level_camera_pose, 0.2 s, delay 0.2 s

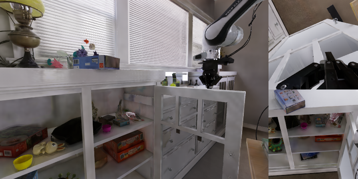R 416 94 718, 1 100 -2, 34 -2 -94, 0. Camera -28, 0 11 99, 100 1 0
R604523430501600498534498406000

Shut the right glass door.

R598524427501600499533499406000
